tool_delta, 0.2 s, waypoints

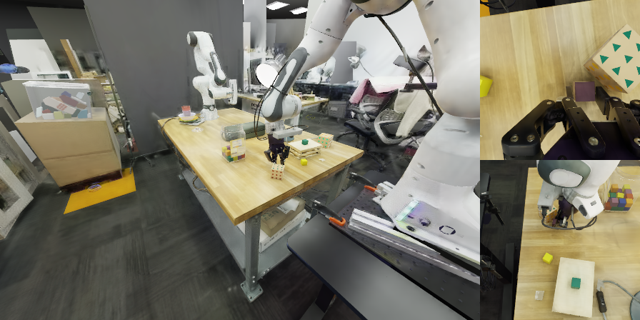R 183 438 705, 14 94 -32, -92 0 -40, 36. Camera 461, -1 49 87, 100 3 0

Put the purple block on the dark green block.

R500500500500500500497
